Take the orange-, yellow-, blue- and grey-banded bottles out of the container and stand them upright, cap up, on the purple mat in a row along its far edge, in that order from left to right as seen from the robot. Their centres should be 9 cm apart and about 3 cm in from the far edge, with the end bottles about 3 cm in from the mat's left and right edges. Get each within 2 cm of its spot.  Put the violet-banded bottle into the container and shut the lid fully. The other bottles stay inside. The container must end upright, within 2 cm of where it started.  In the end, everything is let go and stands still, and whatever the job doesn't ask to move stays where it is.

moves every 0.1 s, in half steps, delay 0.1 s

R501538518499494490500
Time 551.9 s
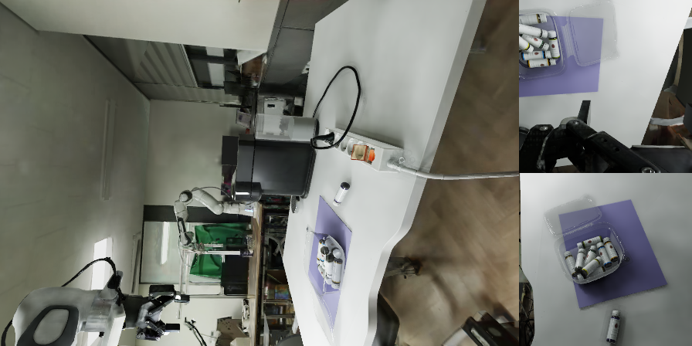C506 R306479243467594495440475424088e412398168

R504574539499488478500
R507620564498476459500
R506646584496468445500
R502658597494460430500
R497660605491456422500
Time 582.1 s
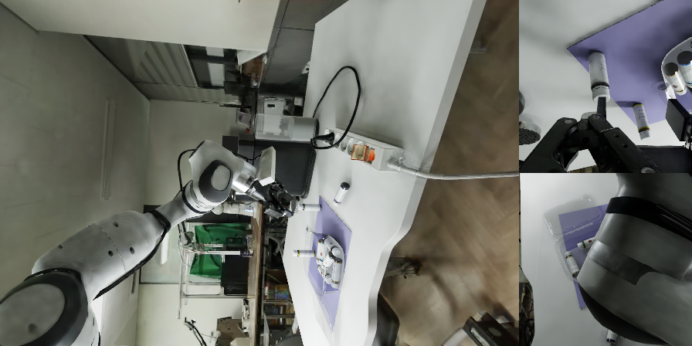C506 R311551313463589471539486409061e384440237

R512518417527452423460
R513524425535450428460
R510524431546450436460
R508522434555448443460
R503524438564450453462
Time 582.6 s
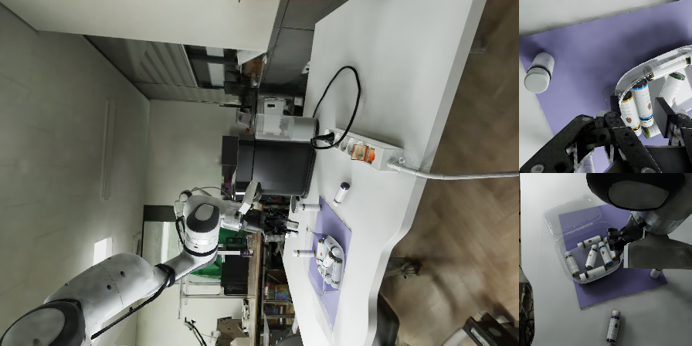C506 R309557297513598487561482423029e368435224

R499526437571452460472
R497532439575458469482
R494540443576462475491
R494542459565472483500
R491542478556478490500
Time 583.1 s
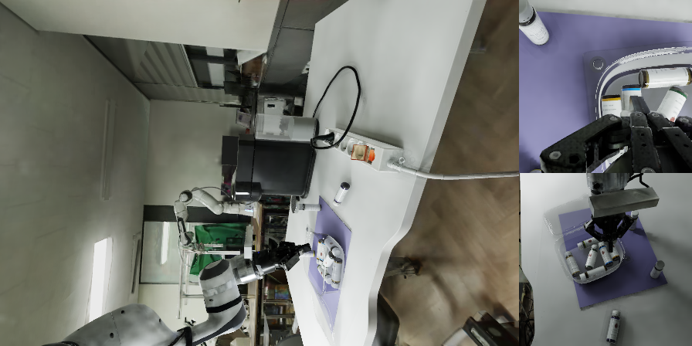C506 R308567284533587535578496437000e355431207

R490524503537488497500
R487510518524492502500
R486498526514496502500
R484490528510498503500
R482490524510498503500
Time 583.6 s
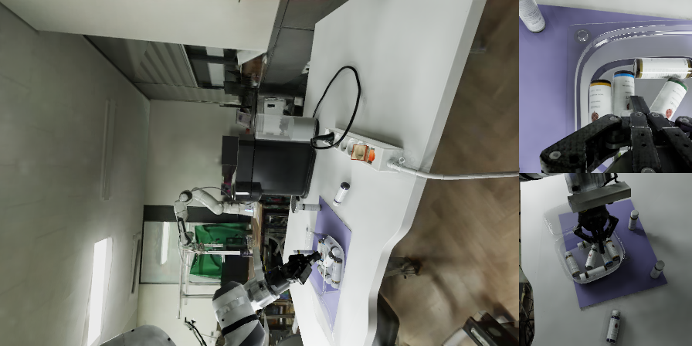C506 R310571283534581548580501440000e350433200

R479490519510496503500
R480492515508496503500
R482496510506498501500
R489500506
R495502505
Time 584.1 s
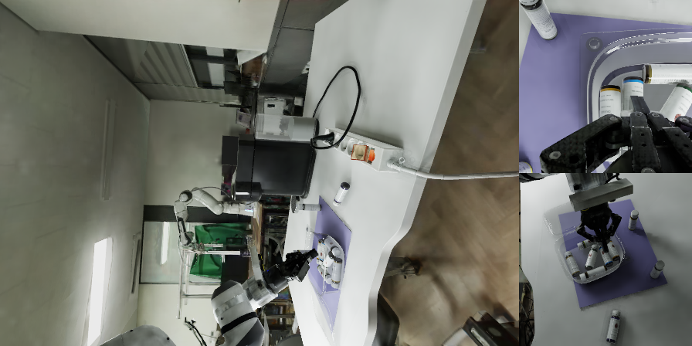C506 R307570284532580551581505442000e349433200

R499504504
R502504502
hold
hold
hold
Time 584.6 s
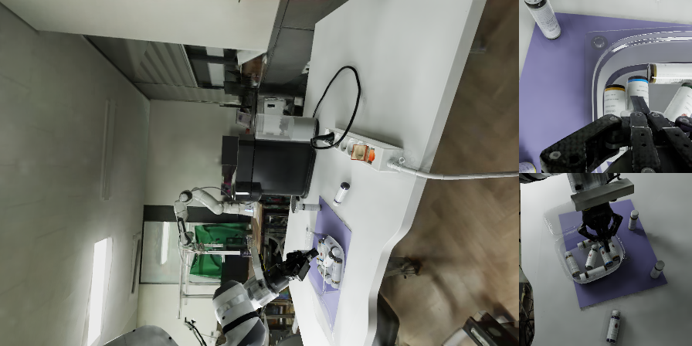C506 R307570285532580551581505442000e349434200

R502496498
R502496498
R502498498
R502498498
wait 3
R500508500
R500520500498498498500
R500520500
R498518500
R496514501
R496512501
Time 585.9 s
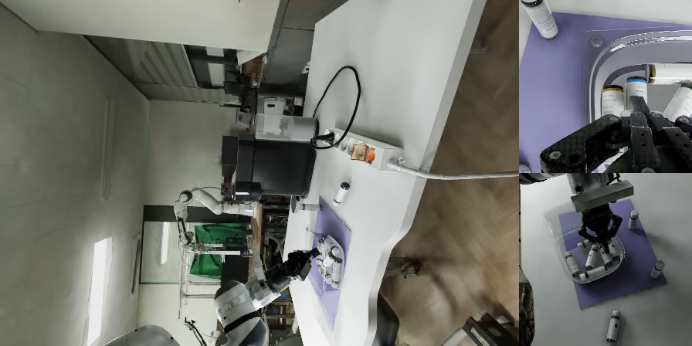C506 R307571285533579551581504442000e348435200

R496512501
R496512501
R496512501
R496512499
R496512499
R498512500
R498512500
R498512500
R507512493498500500500
R518512485496500499500
R528512476494500497500
R539512467492502497500
R548512461490502497500
R558512452491504495500
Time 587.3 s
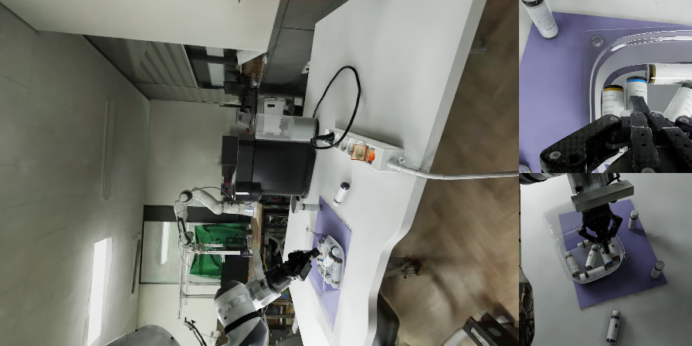C506 R308571285534579551581503442000e348435200

R555512456491502495500
R548512461490502497500
R541512466492502497500
R537512469492502499500
R533488470494504501500
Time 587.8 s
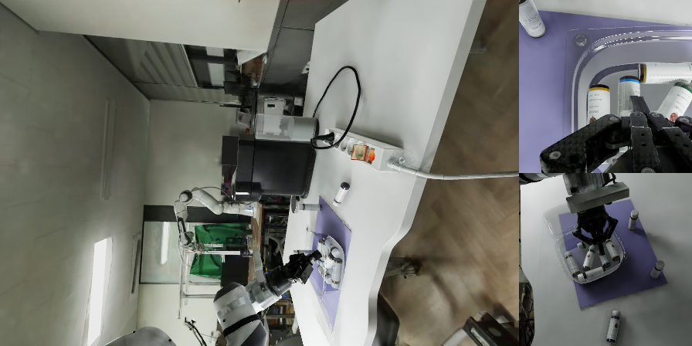C506 R311571283535579550581501441000e349433199

R533466470493504505500
R523472479501508508532
R512480488508510511532
R503490496514512512528
R498498500516510513519
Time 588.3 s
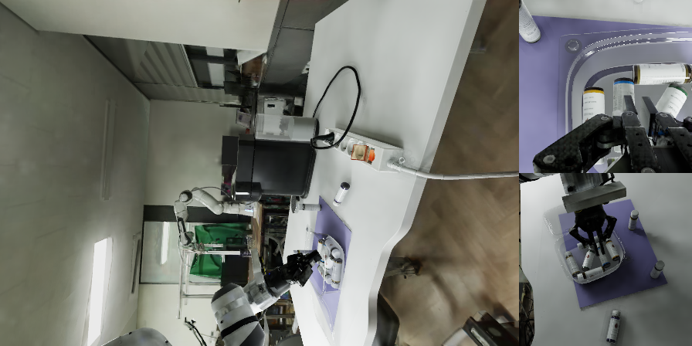C506 R311570282535578552578506438026e349432198

R500500498513506510510
R502502498507504507500
R504500499503502505500
R504496499
R504494501
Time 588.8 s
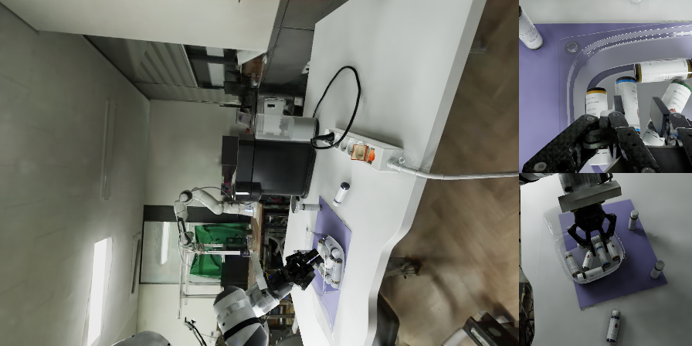C506 R311571282535577554577510436032e348433197

R504494501
R504494499
R505496495
R505498493
R505498493
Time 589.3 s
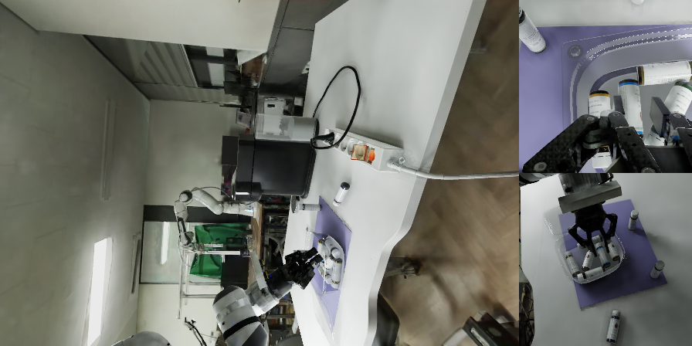C506 R311570282534577555576512436032e348433197

R505496495
R503494496
R502494498
R500494498
R500496498
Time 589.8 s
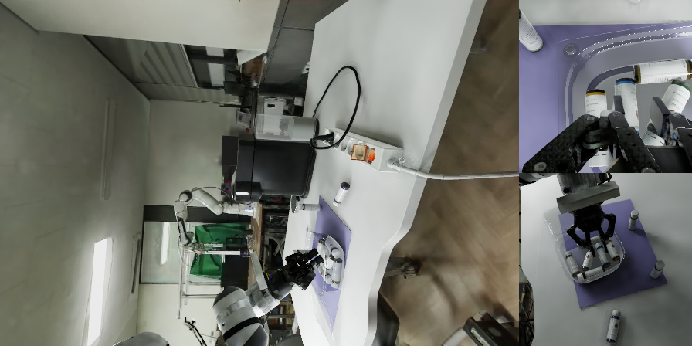C506 R311570282533577554576512436032e348432196

hold
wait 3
R499512508
R500522514501500496500
R498536516
R495548518501498494500
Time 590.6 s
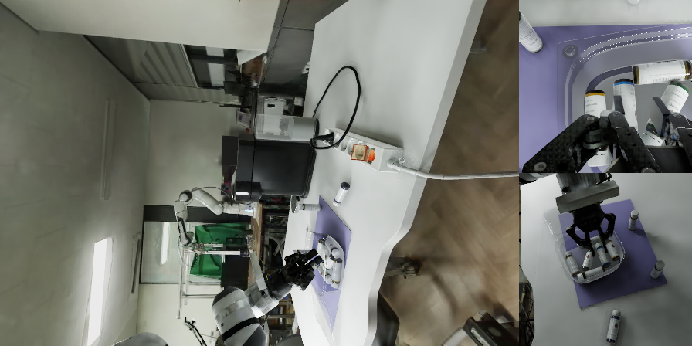C506 R312570281534577554576511436032e349432196

R493544517501498494500
R489536519
R490532515500498498493
R492532513500500498493
R494532511500500498495
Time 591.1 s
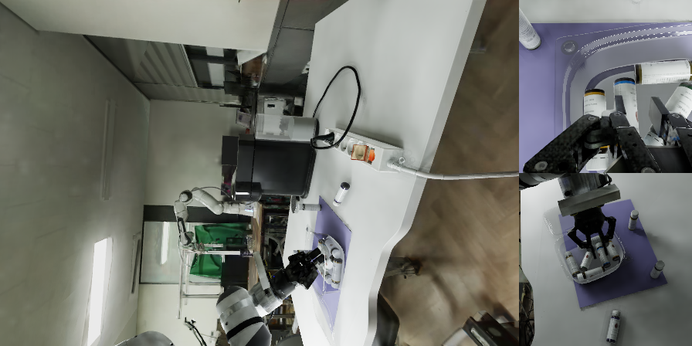C506 R311572283534576555577511437025e347434197

R497534510
R497532510
R497532510
R499532508500500498476
R499532508500500498476
R501532506500500498479
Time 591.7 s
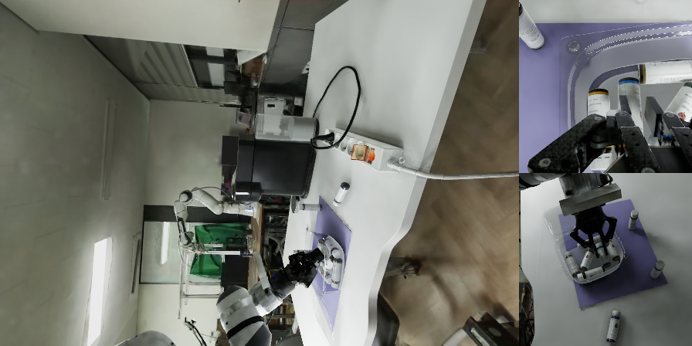C506 R311572283534576556578511438017e347434197

R504534503498502498484
R504534503498502498484
R504534503498502498485
R504534503
R504534503
R504534503
R504534503
R506508501498504500490
R508482499499504504490
R510456497499506508486
R515432494498508512492
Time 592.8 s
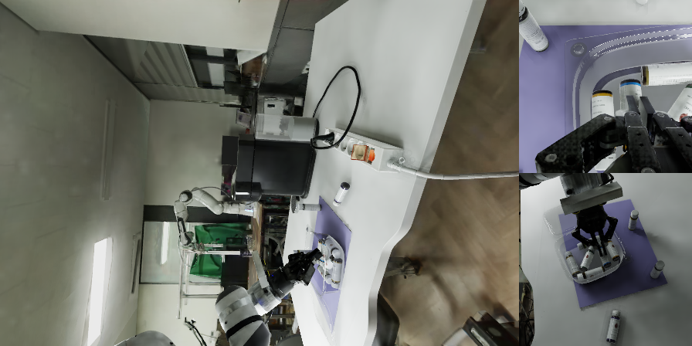C506 R311571284534576556577512437002e349432197

R509400495504520531500
R505376497509530548500
R486382512511538566500
R472396524511542574500
R458428536506542582500
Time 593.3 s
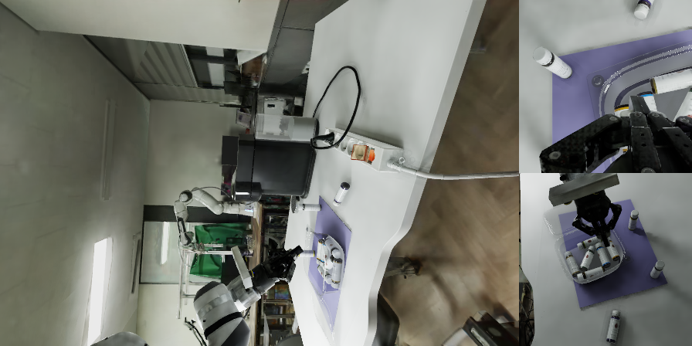C506 R307553288520580556558537427001e356423196

R449454545502542583500
R446480553494540584500
R443496556488540585500
R443512560482540584500
R438526562476540583500
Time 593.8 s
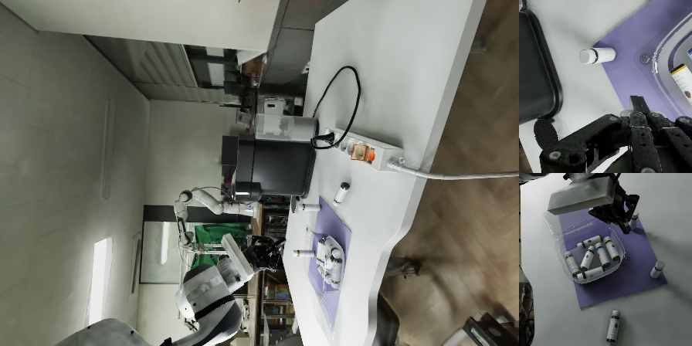C506 R297547296487584553512554417001e363422202

R437544559470542582500
R432554565466542580500
R441570560462544579500
R447584557458544577500
R463600543455544570500
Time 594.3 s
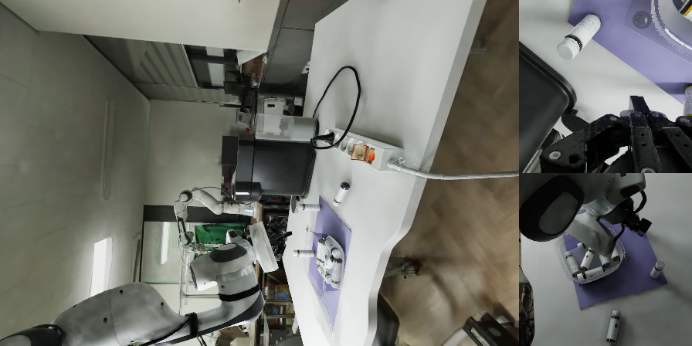C506 R289557302458581541469529410001e369432222

R475610533454544566500
R482580530469532548500
R482548528483520530500
R478518525494512515500
R476498523499508508500
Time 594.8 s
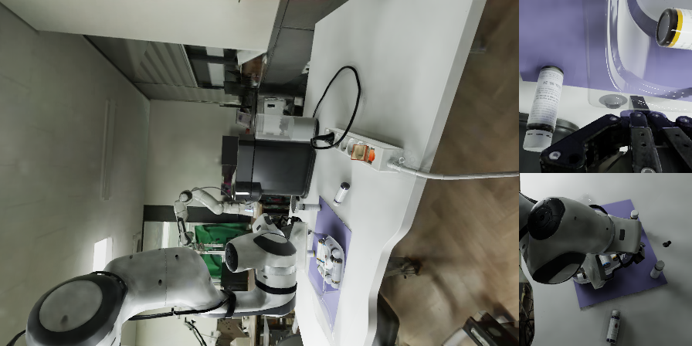C506 R289572304443575534449500414001e379448239

R479492519499504504500
R485494520
R494502515
R501508510
R503510507
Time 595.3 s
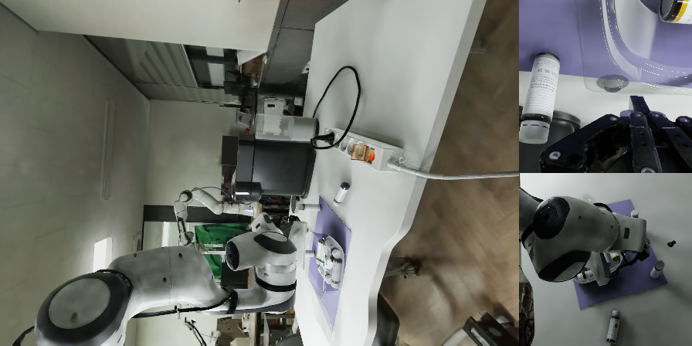C506 R286569306442573535448499415001e379449240

R504508503
R502504500
hold
hold
hold
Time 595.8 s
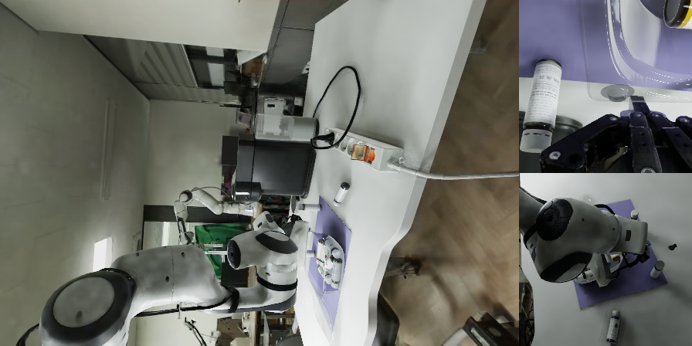C506 R286571307442574535447498415001e379448240

R505466497507486483500
R509432493511472465500
R520408485516460448528
R536392475519452436528
R556404462522450431525
R571426446523448429516
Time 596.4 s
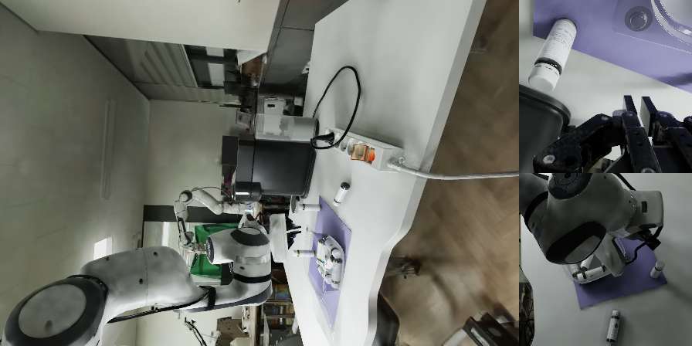C506 R286559306458586530470518406022e382439235

R581454433523446429507
R585470430522446431500
R583484429522446431500
R583488433524446431500
R582494439525448429500
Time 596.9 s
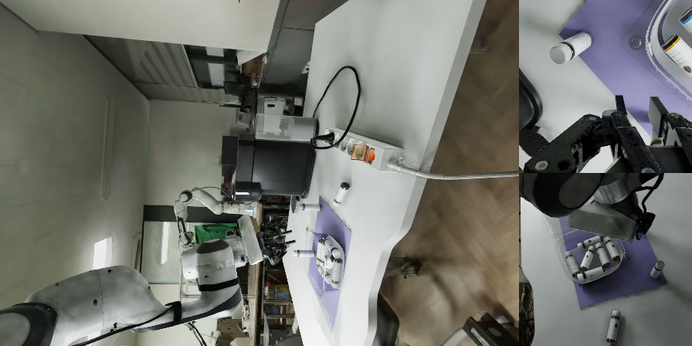C506 R297555295487594530515532406029e381426225

R581498445526448431500
R578510449526448431500
R576520452526446431500
R564538465526448435500
R550552475523450439500
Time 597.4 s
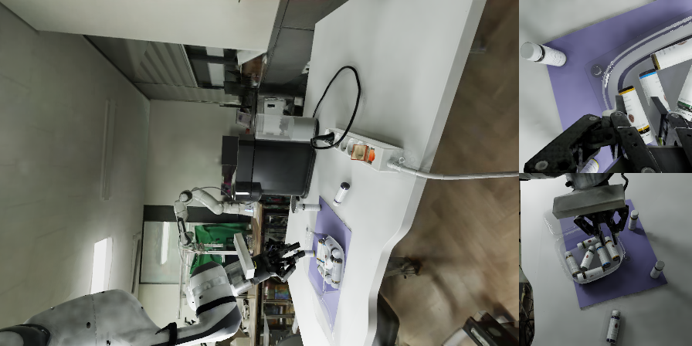C506 R308560284517589543558527423029e374424218

R529556492519458452500
R512560504516468462500
R504540515511478477500
R497520524510488489500
R494504525508492497500
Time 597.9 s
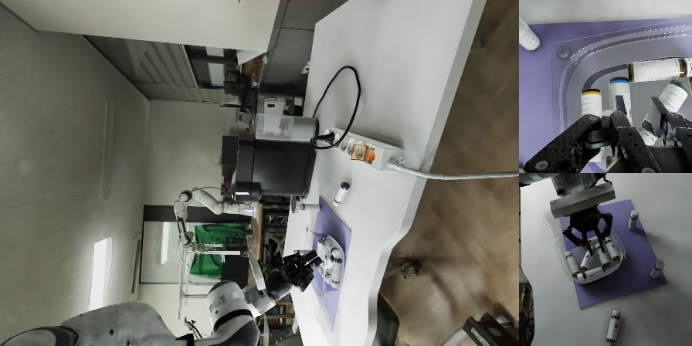C506 R312570280528581552576515437029e366428217

R494494525508494499500
R495492521508496499500
R495494518506496499500
R496496512506496501500
R497498506
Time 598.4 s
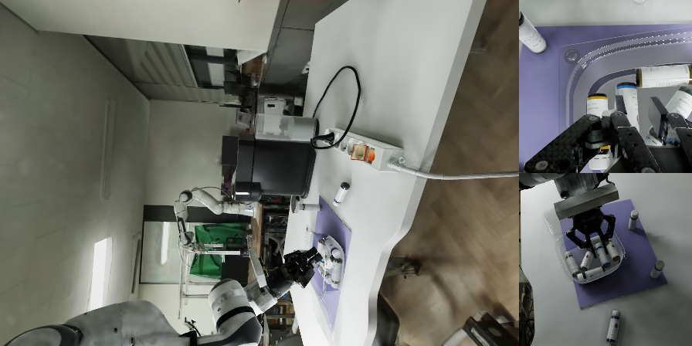C506 R312569283527579555578515439029e365429217

hold
hold
hold
hold
hold
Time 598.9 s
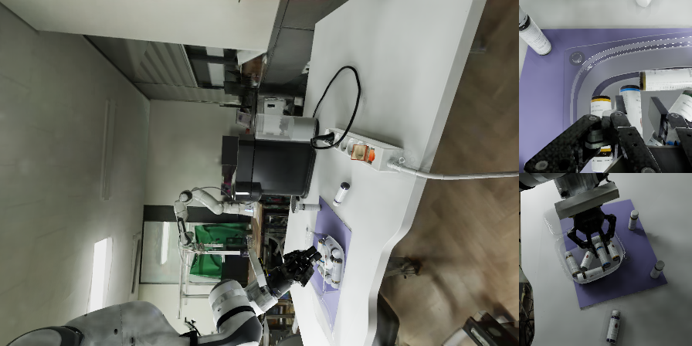C506 R312569284527578556578517440029e365429216

hold
hold
R503502496
R503502496
R503502496
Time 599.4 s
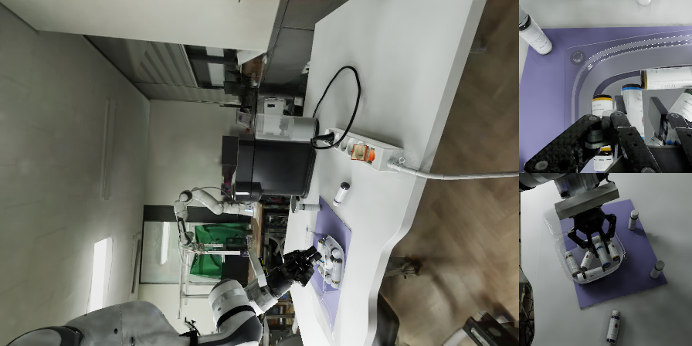C506 R311570284526579556578517440029e365429216

R505502497
R504500499
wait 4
R500508500
R500518502498502500500
R497528504
R495534503496502497500
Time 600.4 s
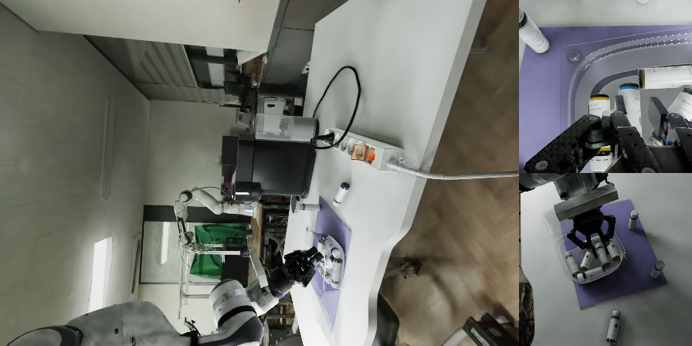C506 R312571283527579556578516439029e365430217

R491536507
R486534510
R487530508
R491528507
R493526503
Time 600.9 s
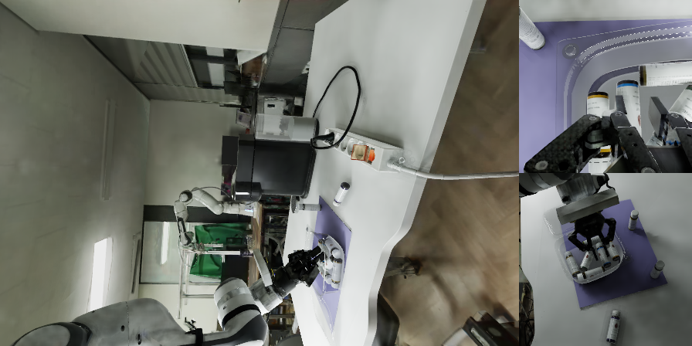C506 R312573284527579555578516439029e364432218

R496522501
R496520501
R493514503
R493506505
R493500503
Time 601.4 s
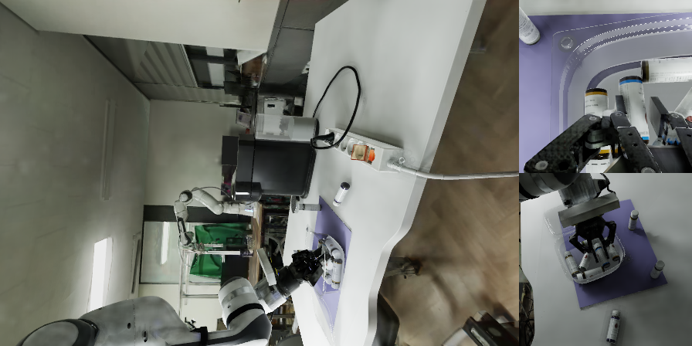C506 R312576284528579554578515439029e363434219

R493500503
R493500503
R493500503500502500472
R493500503500502500472
R496500501500502500475
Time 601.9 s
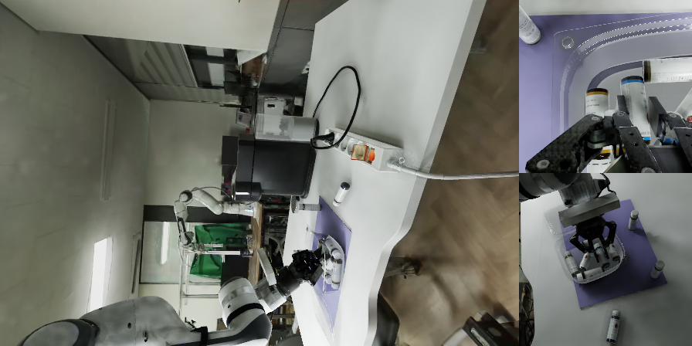C506 R311576284527579555578515439024e362434219

R498500500498502500477
R498500498498502500477
R498500498498502500478
hold
hold
hold
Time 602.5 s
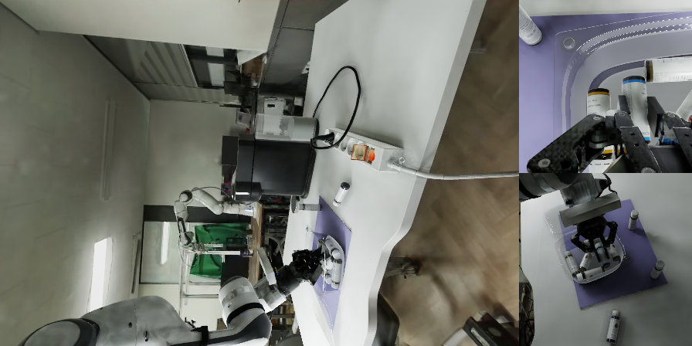C506 R311576284528579554577516438024e362434219

hold
R503476496500498500490
R505452495504496501490
R509424491506496501490
R512398490508494503490
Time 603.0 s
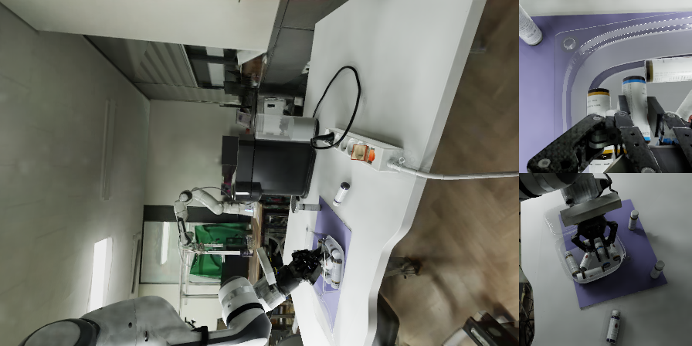C506 R310575285528579554577516438024e364432218

R520368485499510518490
R527348480489526533490
R517350492481540550490
R509358509477546561490
R494398527476550565490
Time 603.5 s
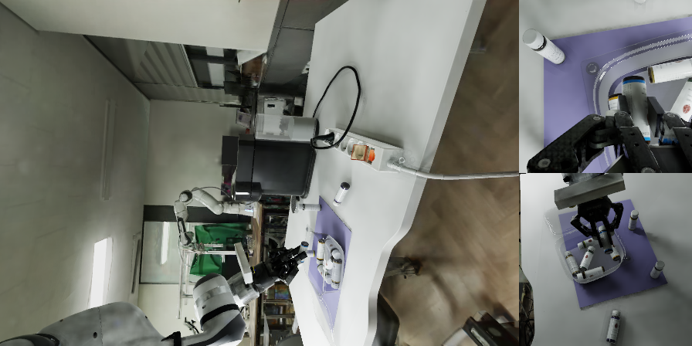C506 R307555286518588545560526424024e371423214

R480438538476554567490
R468480540478554568490
R455504542478556568490
R447522545480558570490
R440532548480560570490
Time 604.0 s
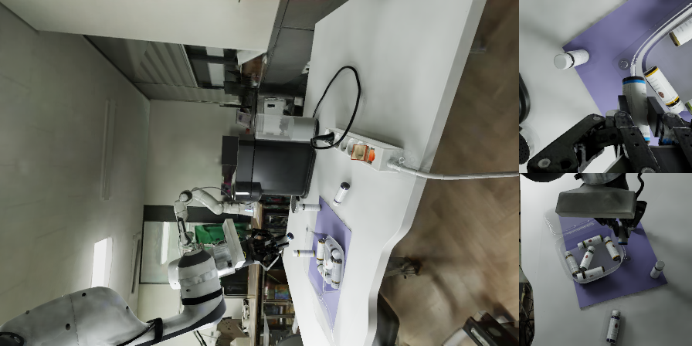C506 R300549295490595529516531406024e380421219

R438542550481560572490
R438546552483560574490
R440556550485558577490
R443564546485558577490
R457580534485552573490
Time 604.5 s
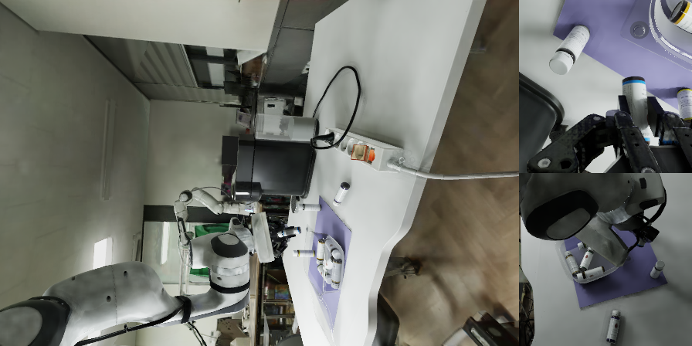C506 R289559304458585530469517407024e380435231

R467592521486548569490
R478564513491532549490
R482530510493520531490
R484494510497510518490
R489488504495506507490
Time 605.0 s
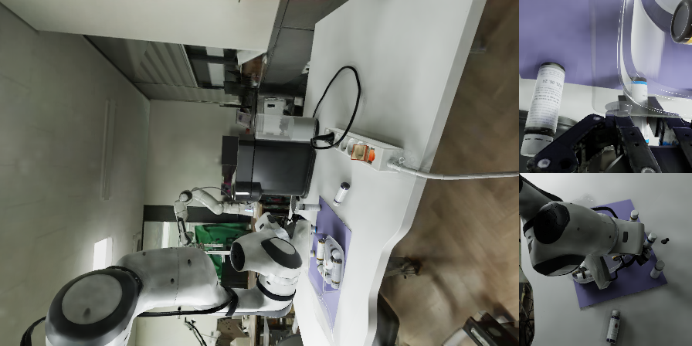C506 R286572307442572536448501414024e380452241

R492488501497504504490
R494488497
R496488497
R497488495
R497488495
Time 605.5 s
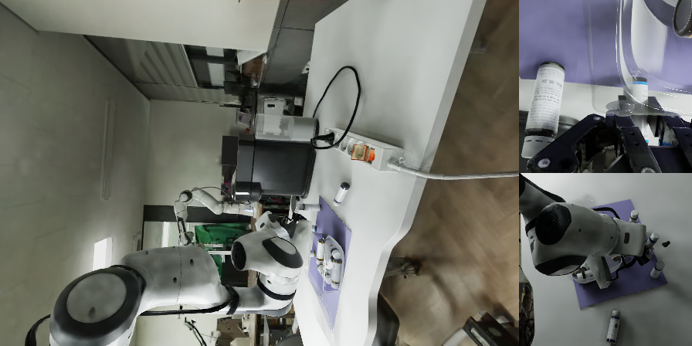C506 R286572308441572537447500415024e380452242

R498490498
R502490498
R504492501
R504492499
R504494499
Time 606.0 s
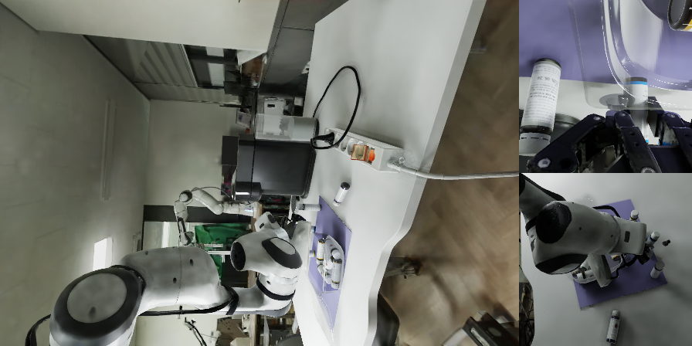C506 R285571308441572537447499415024e380452242

R504496499
R505498497
R505500495
R507502495
R507502495
R505502495
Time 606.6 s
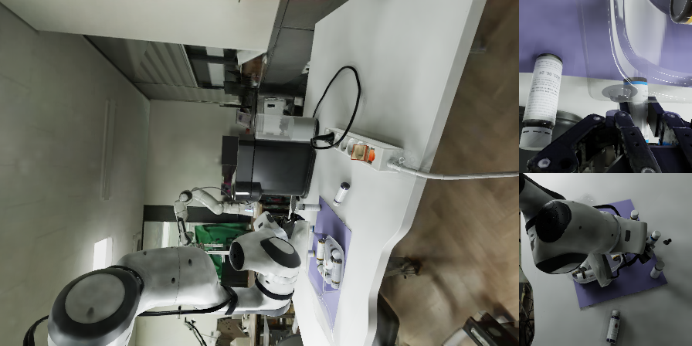C506 R285571308441572537447500415024e380452241

R505500497
hold
hold
hold
hold
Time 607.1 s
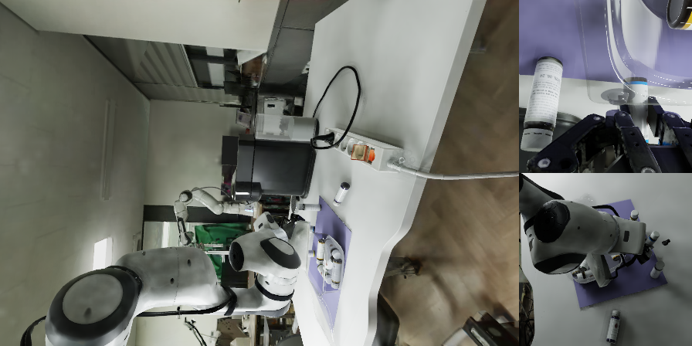C506 R286571307441572537447500415024e380451241

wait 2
R498508500
R498514500498500502490
R496516499
R496516501
R494514501498500502538
R494514501498498502538
R494512501500498502537
R492512501500498502527
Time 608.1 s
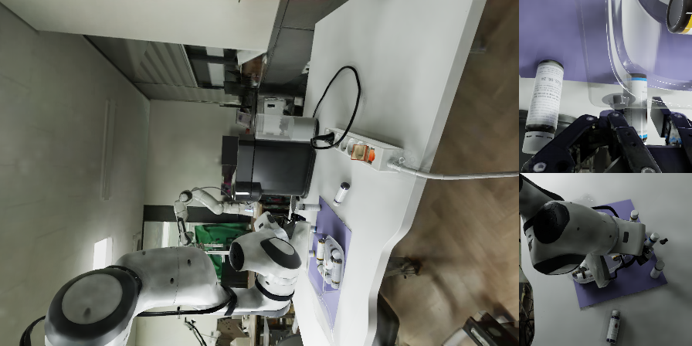C506 R286571307441572536447499415042e381451241

R496494499500498500519
R501474496502498500509
R509450495504498499500
R518430490507496497500
R531410478506490485500
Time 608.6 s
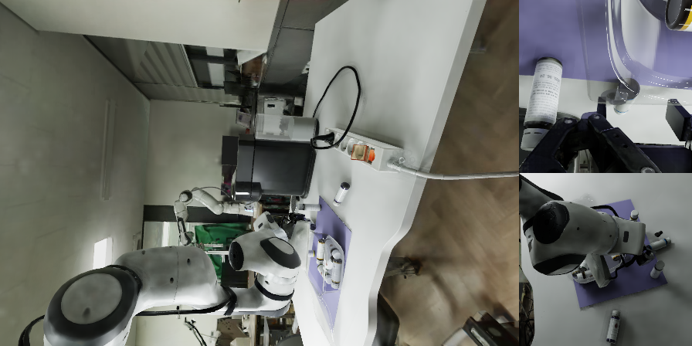C506 R286568307441572537447500415061e382448240

R543396466505484477500
R551408453504468456500
R559424444507456440500
R561450440510446431500
R560470438514442429500
